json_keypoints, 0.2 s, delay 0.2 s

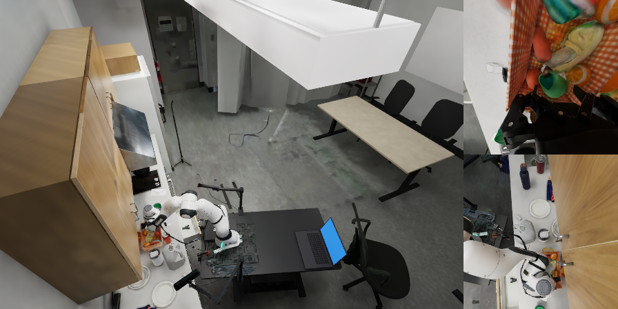R 661 -139 65, 18 -8 -98, 86 50 12, 88. Camera -3 1060 2001, -6 -74 -67, -100 8 0
{"arm": {"points": [639.4, -130.0, 183.1, 614.9, -166.0, 58.8, 707.9, -112.1, 72.1]}}

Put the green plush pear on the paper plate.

{"arm": {"points": [648.0, -131.8, 167.7, 621.6, -168.4, 44.0, 715.9, -116.0, 56.0]}}
